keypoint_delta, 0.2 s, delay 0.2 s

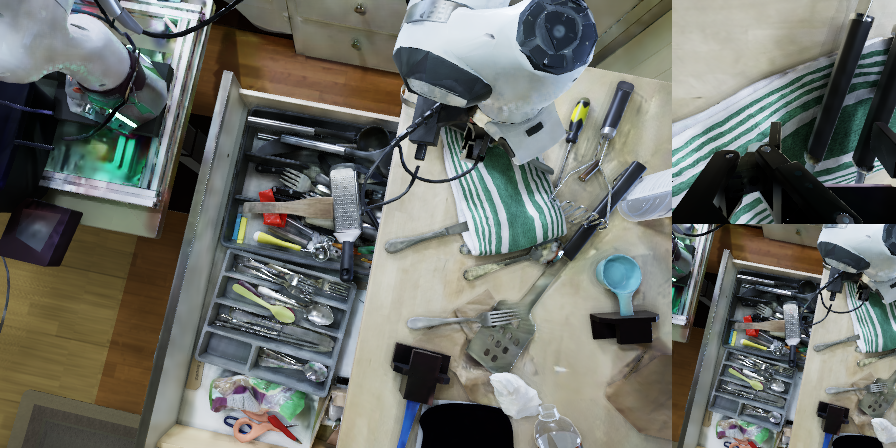R 231 648 232, 13 99 11, 23 -13 96, 67. Camera 750, 0 99 11, 100 0 0

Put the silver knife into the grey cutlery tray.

R486512444499495492468510483
